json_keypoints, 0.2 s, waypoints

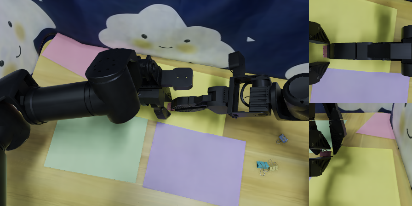R 393 5 74, -6 77 -64, 4 -64 -77, 17. L 388 36 64, 2 -30 -95, -100 -8 0, 38. Camera 174 33 793, 29 6 -96, 19 -98 0
{"right": {"points": [400.4, -86.5, 151.1, 392.3, 17.1, 88.4, 393.9, -6.4, 60.1]}, "left": {"points": [385.0, 71.4, 178.5, 359.0, 33.7, 63.9, 416.6, 38.1, 63.9]}}

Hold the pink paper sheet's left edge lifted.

{"right": {"points": [401.7, -100.9, 164.7, 393.1, 1.7, 100.6, 394.7, -20.5, 74.2]}, "left": {"points": [384.3, 90.1, 187.0, 358.3, 53.2, 72.2, 415.8, 57.5, 72.3]}}
